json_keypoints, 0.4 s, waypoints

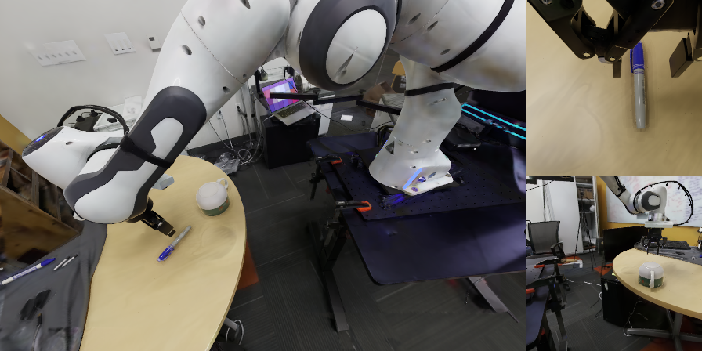R 745 79 95, -7 -7 -100, 82 -57 -2, 54. Camera 422 375 558, 1 -71 -70, -99 9 -10
{"arm": {"points": [754.0, 87.0, 214.5, 715.0, 100.1, 95.9, 775.8, 57.6, 94.4]}}

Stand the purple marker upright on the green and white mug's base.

{"arm": {"points": [762.3, 93.9, 218.3, 724.3, 104.8, 99.0, 784.5, 61.3, 99.0]}}
